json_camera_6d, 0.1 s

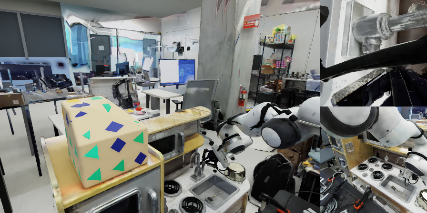R 269 368 1148, -70 57 43, -49 -82 28, 0. Camera 737, 0 -96 -27
{"arm": {"position": [0.269, 0.368, 1.148], "rotation": [-0.516, 0.011, -0.857, -0.490, -0.824, 0.284], "gripper": 0.000}}

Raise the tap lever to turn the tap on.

{"arm": {"position": [0.267, 0.370, 1.151], "rotation": [-0.514, 0.014, -0.858, -0.488, -0.827, 0.279], "gripper": 0.000}}
